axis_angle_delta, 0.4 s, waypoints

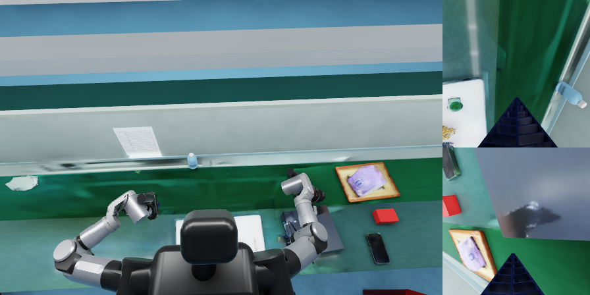R 395 -587 92, -8 -60 -80, 14 78 -60, 0. L 379 240 190, 39 -7 -92, 91 15 38, 0. Camera -139 -49 1429, 56 -2 -83, -5 -100 0

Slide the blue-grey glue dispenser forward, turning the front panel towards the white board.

right position: -3.4 -2.8 0.7; rotation: 0.47 -0.49 -0.74 25.5
left position: 0.0 0.0 0.0
